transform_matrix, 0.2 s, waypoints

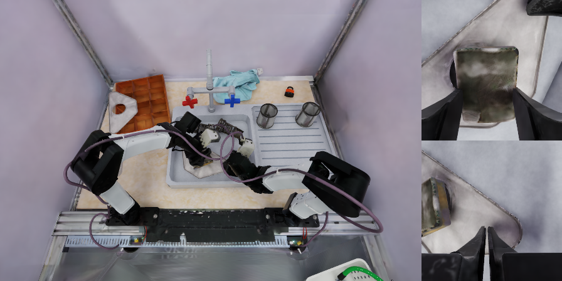R 217 -61 31, 72 34 -60, 1 -87 -49, 5. L 238 49 50, 6 -52 -85, -93 -33 14, 56. Camera -128 -28 855, 49 3 -87, 1 -100 -3
right matrix: 0.690 0.006 0.724 0.217 -0.354 -0.869 0.345 -0.061 0.631 -0.494 -0.598 0.031; gripper: 0.005
left matrix: 0.357 -0.932 0.059 0.238 -0.786 -0.334 -0.520 0.049 0.504 0.139 -0.852 0.050; gripper: 0.056

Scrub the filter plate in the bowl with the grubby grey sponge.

right matrix: 0.721 -0.004 0.693 0.203 -0.312 -0.895 0.320 -0.080 0.619 -0.446 -0.646 0.011; gripper: 0.006
left matrix: 0.297 -0.937 0.184 0.260 -0.769 -0.349 -0.535 0.084 0.566 0.017 -0.825 0.064; gripper: 0.046
